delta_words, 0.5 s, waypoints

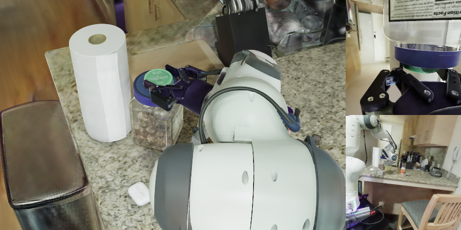R -38 715 860, -74 9 67, -67 1 -74, 70. Camera 907, 0 70 71, 100 0 0

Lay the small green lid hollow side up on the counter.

R right 0 tipnear 1 close 40
